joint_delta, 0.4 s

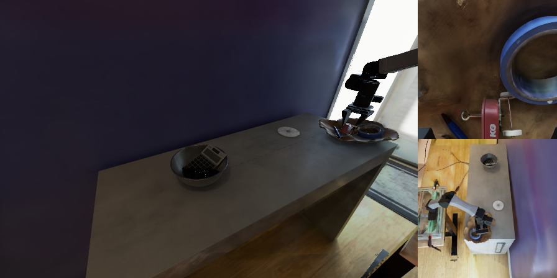R joints -24 137 113 -66 0 61, 419 -141 61, 0 0 -100, -100 -9 0, 41. Camera 129 759 431, 75 -41 -51, -50 -87 -3

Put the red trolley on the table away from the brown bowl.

R500499500500500500472
